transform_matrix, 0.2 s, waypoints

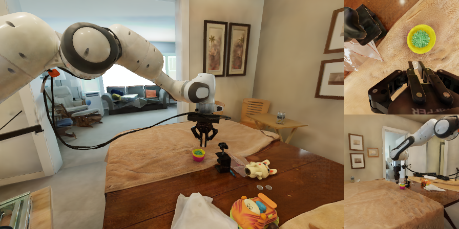R 751 -63 70, -2 -1 -100, -44 90 0, 18. Camera 204 -451 405, 63 73 -26, 75 -66 -2
matrix: -0.898 -0.440 -0.022 0.751 -0.440 0.898 -0.011 -0.063 0.024 -0.001 -1.000 0.070; gripper: 0.018

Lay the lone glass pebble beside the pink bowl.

matrix: -0.905 -0.426 0.002 0.762 -0.426 0.905 0.001 -0.060 -0.003 0.000 -1.000 0.049; gripper: 0.000
